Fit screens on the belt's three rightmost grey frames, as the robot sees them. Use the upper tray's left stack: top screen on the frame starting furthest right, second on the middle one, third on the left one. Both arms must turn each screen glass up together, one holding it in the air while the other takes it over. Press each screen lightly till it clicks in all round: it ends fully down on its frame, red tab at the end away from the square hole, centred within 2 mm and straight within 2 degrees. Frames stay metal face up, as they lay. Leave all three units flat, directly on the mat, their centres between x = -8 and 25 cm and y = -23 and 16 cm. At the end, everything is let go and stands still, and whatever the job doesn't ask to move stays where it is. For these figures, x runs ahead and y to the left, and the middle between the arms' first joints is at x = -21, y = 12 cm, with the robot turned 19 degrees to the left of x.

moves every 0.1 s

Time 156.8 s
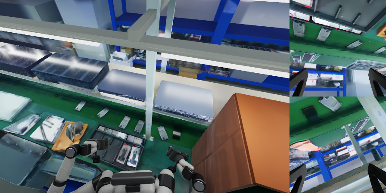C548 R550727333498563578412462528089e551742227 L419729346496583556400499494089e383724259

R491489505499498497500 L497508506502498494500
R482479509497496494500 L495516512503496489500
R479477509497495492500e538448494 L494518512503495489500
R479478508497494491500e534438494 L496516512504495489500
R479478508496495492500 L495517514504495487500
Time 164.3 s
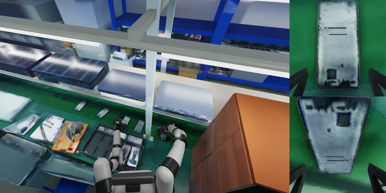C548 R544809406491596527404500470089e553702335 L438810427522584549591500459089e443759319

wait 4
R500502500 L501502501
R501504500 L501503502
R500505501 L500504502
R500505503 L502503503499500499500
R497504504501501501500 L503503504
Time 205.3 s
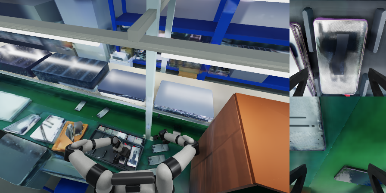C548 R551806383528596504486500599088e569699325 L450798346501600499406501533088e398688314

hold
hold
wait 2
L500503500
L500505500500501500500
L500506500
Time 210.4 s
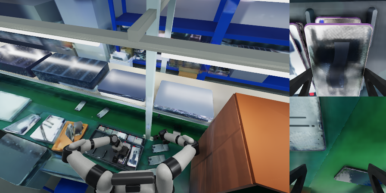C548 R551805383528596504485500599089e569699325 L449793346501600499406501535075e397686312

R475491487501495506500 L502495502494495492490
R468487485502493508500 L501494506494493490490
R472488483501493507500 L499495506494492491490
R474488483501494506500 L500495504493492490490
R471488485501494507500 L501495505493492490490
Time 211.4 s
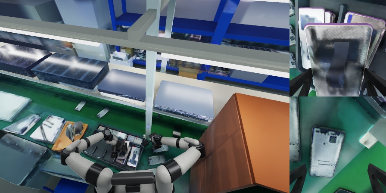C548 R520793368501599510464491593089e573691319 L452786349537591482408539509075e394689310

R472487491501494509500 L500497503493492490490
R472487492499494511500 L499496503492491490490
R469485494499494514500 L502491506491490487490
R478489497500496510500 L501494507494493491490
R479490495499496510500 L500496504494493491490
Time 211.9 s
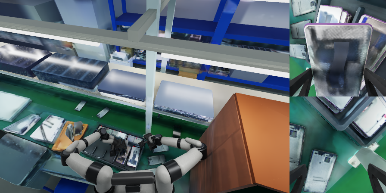C548 R506787365481598508456485589089e575690317 L452783350555580477417555492075e392693310

R472488493498494514500 L503492504492491488490
R477489496499495511500 L501494506494493491490
R478489498498496510500 L500495505494493491490
R471486498498495514500 L503492506492491488490
R478489500499496510500 L502495505494493491490
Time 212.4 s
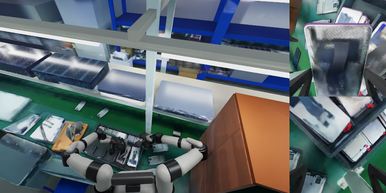C548 R493781363462592502452478585089e576691317 L453780351570567476429566476075e392697311

R479491500498496510500 L501496505494493491490e496513498
R472487500498494514500 L502492506493491488490e495516497
R478489501499495510500 L499497503494493492490
R478489499498495510500 L497500501493492491490
R471485499498494514500 L501495504493490487490
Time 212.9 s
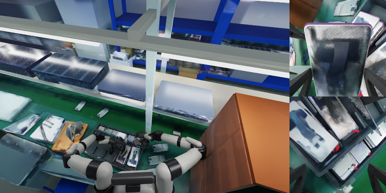C548 R481774362444583495449470581089e576695318 L455776353584549479446575461075e390703310

R477488500499496510500 L500497505495492491490
R482492497499496511500 L499498503494492491490
R482489498499495516500 L500494505493490486490
R484490499500496518500 L499494506492488484490e494522492
R488493498500497518500 L498497503490488485490e494524490
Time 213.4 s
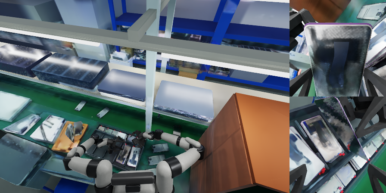C548 R472768361425565488451458576089e575701320 L455773355596527490472579446075e389710308

R490494497500497518500 L498499500490489486490
R491494498500497518500 L500498500491490485490
R491494496501496518500 L500494506491488485490
R490493496501496518500 L499494507491488485490
R491493495501496517500 L499495504491489485490e495523485
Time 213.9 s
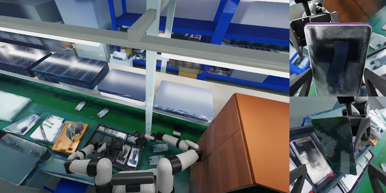C548 R467763359410539482461444573089e575711320 L455770356600500506504573432075e388718304

R492492494501497518500 L498497503491489485490e494526481
R490497495500498513500 L499500497492492489490
R489502496499499506500 L499502497495495493490
R489500497500499504500 L499496503498495494490
R492499499501499503500 L499496505498496495490
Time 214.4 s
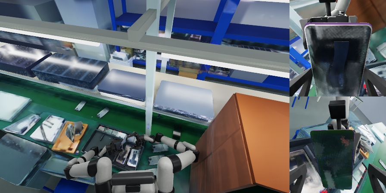C548 R463762357405524479468439572089e573718321 L455769356598486517522565428075e387725299

R494501499501500503500 L500497503498497496490e498509491
R494500499 L499499502498497497490e497509490
R494500499500499503500 L499502499497497497490
R494500499 L499502500497497498490
R495501499 L500499502498497498490
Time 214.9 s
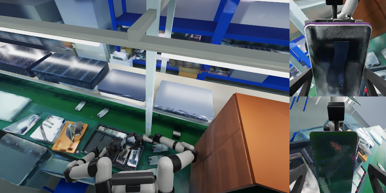C548 R460762356405521478470437572089e572721322 L455768356596481521528562427075e387728297

R497501499 L500499502
L499500503e500505497
L499501502e500505497
L499502501
hold
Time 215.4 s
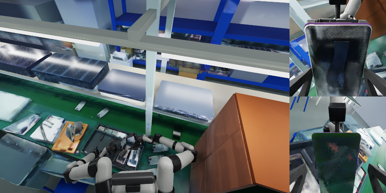C548 R460762356405520477470437572089e571721322 L455768357595480522530561427075e386728296

hold
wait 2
R494503500
R489505499
R490503498499500501500
R492502499
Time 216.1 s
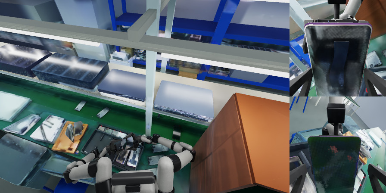C548 R456763355405519477470437572089e570723323 L454768357595480523530561426075e386728295

R494504499
R493503499
R494503498
R495503498
R496503498
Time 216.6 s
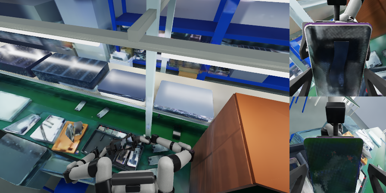C548 R454764355404519478471437572089e568725323 L454768357595480523530561427075e386729295

R496502498
R495503498
R495503498
R497502498499500500474
R500502499499500499474
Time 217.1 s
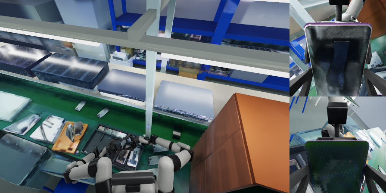C548 R452764354404519477470437572076e567726324 L454767357595480523531561427075e386728295

R500501500499500500486
R500501500500500499488
R500500500500500499488
R500501500500500500488
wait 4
L500500500500501500515
L500500500500501500515
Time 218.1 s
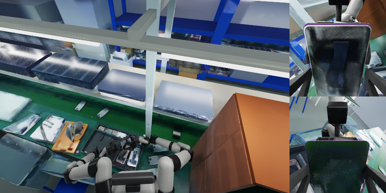C548 R452765354404519477470437572075e567726324 L454768357595480522530561426082e386728295

L500501500500500500512
R500498500 L498500502
R500498500 L498500502
L499499502
L499499502
R502498500 L493501500
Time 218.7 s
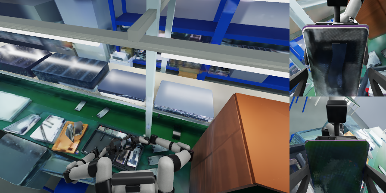C548 R452765354404519478470437572075e567726324 L454768357596480522529561426088e386728296

R505498501 L488502498
R510500502498503494490 L489505497503504506500
R514501503497505488490 L493505496507508512500
R515501503498506485490 L495504497510510516500
R514500504498506486490 L494503497510510516500
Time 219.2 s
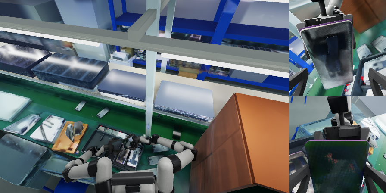C548 R456766355407533483467444576075e571718323 L450771355599494511512571430088e386726296

R514501502497506486490 L495505495509510516500e495492498
R515502502497506486490 L496505495509510515500e495493497
R515502502497505486490 L497507495509509515500
R514503501497505485490 L497510493508510516500
R513502501497506486490 L498506496509510515500
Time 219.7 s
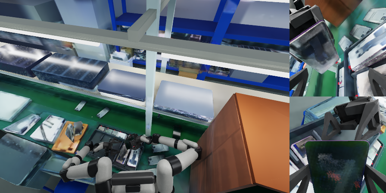C548 R462768357417555491463457582075e574706321 L448775352598521495480579442088e384722296

R513501501497506486490 L497505497510510516500
R516504501497506486490 L498506497510510516500
R516504501498506486490 L497507497509509516500
R522508500498506486490 L498507497509509515500
R527511499498506486490 L498507497509510516500
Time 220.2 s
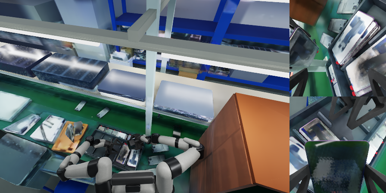C548 R471771357432573497463469588075e575698320 L447779350586549485449576460088e383717297

R533516499498507486490 L499507498510510516500
R533518499498507487490 L499507498510510515500
R533519499499507487490 L499510496509510515500
R533519499499508486490 L499512497509510516500
R532519500499508486490 L500511497510511515500
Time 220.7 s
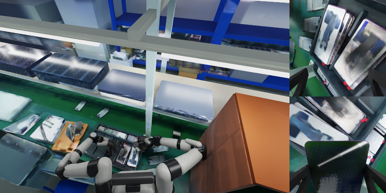C548 R487781357452588502469481593075e576694317 L446784349565573481424563483088e382713297

R531519501500507487490 L501511495509511515500e499502499
R531520503500507487490 L503512495509510515500e500504499
R531520505499507486490 L504512497509510514500
R531520508499506488490 L503512496508510514500
R530519506499505490490 L504511496508509513500
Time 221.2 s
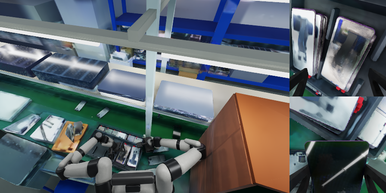C548 R502791360473596506477487597075e575694318 L446791347539590483409541505088e382714298

R523515503499504492490 L505505499507507508500
R523516503498503493490 L504506499506507508500
R525519504498502493490 L503508498507508511500
R526518503498503494490 L506506497506507509500
R525518502497503494490 L506505499506507509500
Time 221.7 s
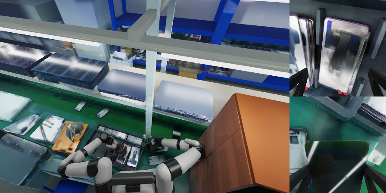C548 R514799363485599506481491598075e574695319 L447795346521597489405523519088e384716299

R525518504497503494490 L504507500507507510500
R526518504498503494490 L507505499506507508500e504511502
R514510500498501496490 L504502499503504504500e502508501
R510508500498501497490 L504503498502503503500
R511509502499501497490 L503503498503504504500
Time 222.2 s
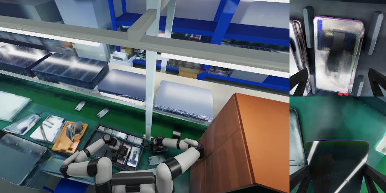C548 R522805364491600504484495599075e574697320 L447797347510599494404511527088e385718300

R514510503499502497490 L505503498503504504500
R511507501499501497490 L504502499503503503500
R508506501 L503501499503503503500
R507504501499501498490 L503501499502502503500
R507505500 L504501498501502502500
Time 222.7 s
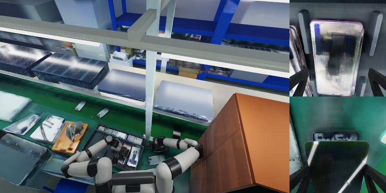C548 R527808366496600503486496599075e573699320 L448799346503600497405504532088e386720301

R505504501 L503500500502502501500
R506504501499501498490 L502500500502502502500
R507504501 L503500499501502502500
R503503500 L503500499
R503502500 L502499500
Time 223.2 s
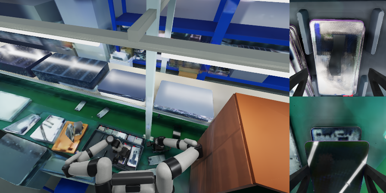C548 R529810366498600502487497599075e573699321 L448799346501600499406501534088e386721302

R502501500
R502501500
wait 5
R499501500 L502504500501501500500
R497503499 L503508500
R495504499500499499490 L504510499500502500500
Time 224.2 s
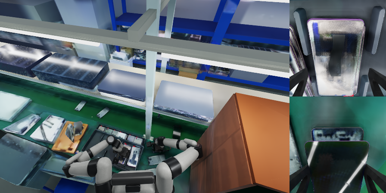C548 R528811366498600502486498599075e573700321 L449800347500600501407499536088e387722302

R495504500 L503510499
R496502501 L500507499
R498503500 L499507498
R500503501 L499508499
R499503501501500499490 L499509499
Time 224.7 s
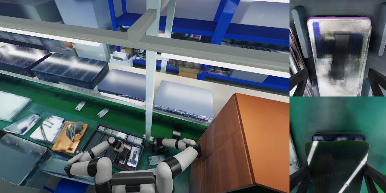C548 R527812365499600501486499599075e572702322 L450803347499600501407499536088e388724302

R499502501 L499507499
R498502502 L499506499
R500504501 L499506500
R500503502 L498505499
R500501502 L498503500
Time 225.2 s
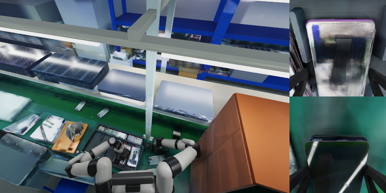C548 R527814365499600501486499599075e571703323 L450805346500600500407499537088e388726302

L498502500
L498502501
L498502501
L498502500
hold
hold
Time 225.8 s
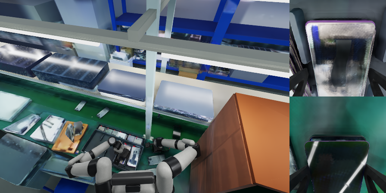C548 R527814366499600502486498599075e571703323 L450805346500600500407500536088e388726302

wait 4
R503497500
R505493500
R506491500
R508490500
R504494497
R501498496
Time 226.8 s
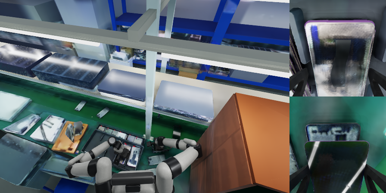C548 R530811367501600504487496599075e572700321 L450805346500600500407500536088e388726302

R498499495
R499499496
R499500496
R500500496
R500500497
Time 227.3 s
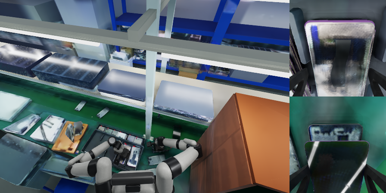C548 R530811366500600503486497599075e573700321 L450805346500600500407500536088e388726302

R499499498
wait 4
R499501500
R498503499
R498503499
R497503500
R496504501501501500490
R495505500
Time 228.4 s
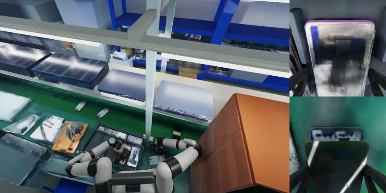C548 R529811366499600503486497599075e572701321 L450805346500600500407500536088e388726302

R496505500
R497503501
R497503501
R497504502
R497504501
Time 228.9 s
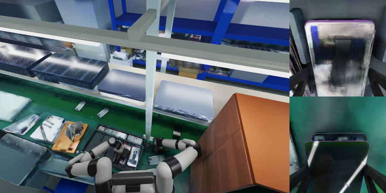C548 R527813365499600502486498599075e572702322 L450805346500600500407500536088e388726302

R497504501
R499503502
R499502502
R500502503
R500501503
R500501503
R500501503
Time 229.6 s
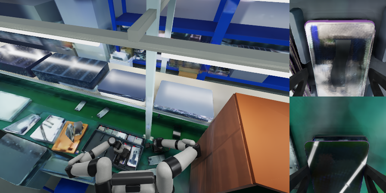C548 R527813365499600502486498599075e572703322 L450805346500600500407500536088e388726302

R500501502
hold
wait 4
R499501501
R499502502
R499503501
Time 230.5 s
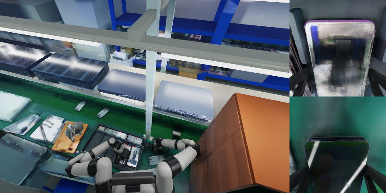C548 R526814366499600503487497599075e571703323 L450805346500600500407500536088e388726302

R500504500
R500503500
R500502500
R499501501501499501515 L500500500500501500474
R499500501501499501515 L500500500500501500474
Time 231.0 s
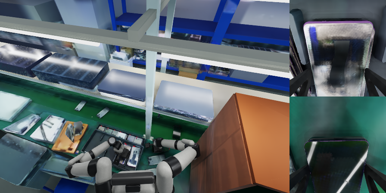C548 R527815365499600503487497599082e571704323 L450805346500600500407500537076e388726302

R501500501500500500512 L500500501500500500486
L500500501500500500488
L500500501500500500488
L500500501500500500488
hold
R500498499 L500498500
R500496499 L500496500
R500494499 L500495500
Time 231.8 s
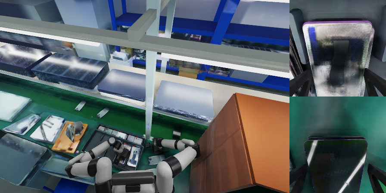C548 R527815366499600503487497599088e571704323 L450805346500600500407500537075e388726302

R500496498 L502495500
R500494499 L502494499
R500494498 L501493499
R500493499 L500494499
R502496498499500500460 L501494498
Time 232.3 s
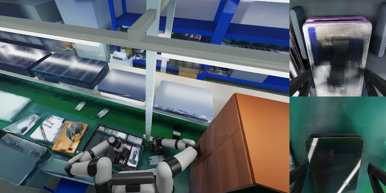C548 R527813366499600504487496599081e572703322 L450803347500600500407500537075e388725302

R505499498499500500460 L502494497
R506500498499500500475 L502494498
R506500498499500500495 L502494498
R508500498 L502494498
R509501499 L502495498
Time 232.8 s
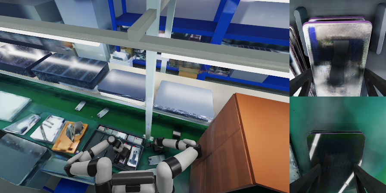C548 R528813366498600503486497599047e572702322 L450801347500600500407500537075e387723303

R509501499498500499500 L502495498
R509501498 L502494497
R506502499 L502493498
R504504499 L501493498
R502506498 L501493498
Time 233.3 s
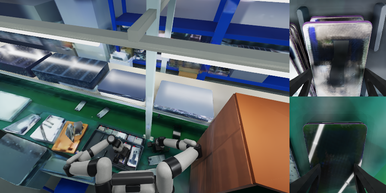C548 R531813367499600502487498599047e573702321 L450799347500600500407500537075e387722303

R501506499 L502493497
R499506498 L502493498
R498505498 L502493498
R498505498 L501493498
R498505499 L501493497
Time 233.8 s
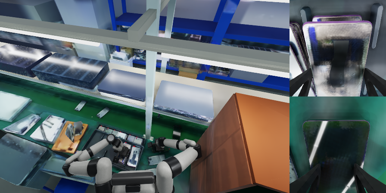C548 R532815366500600501487499599048e572703322 L450796347500600500407500537075e387720303

R498505499 L501494497
R498505499 L502494498
R498506499 L502493498
R500500500 L500500500
L500500500
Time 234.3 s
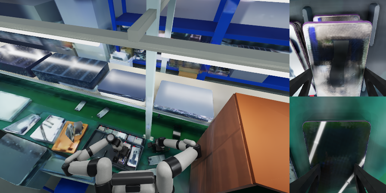C548 R532816366500600501487499599048e572703322 L450795347500600500407500537075e386718303

R500500499
hold
R500495499
R499491500
R496485499500500500523
R493481499500500500523
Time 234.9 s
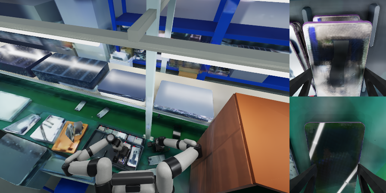C548 R531813367499600502486498599058e573701321 L450795347500600500407500537075e386718303

R494485497499501500513
R496490496499501499520
R496492496499501499519
R493492496499500500510
R494493496
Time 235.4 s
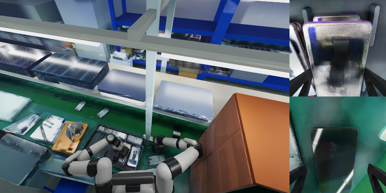C548 R527807367499600502486497599088e573698321 L450795347500600500407500537075e386718303

R495494496
R496495496
R496496496
R496496496
R495496496
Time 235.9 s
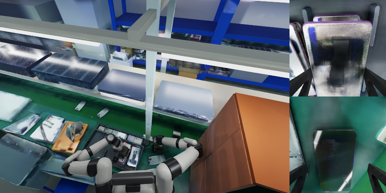C548 R526805366499600502486497599088e573697321 L450795347500600500407500537075e386718303

R496497497
R497498497
R498499497
R498499497
R498499496
R498499496
R499500497
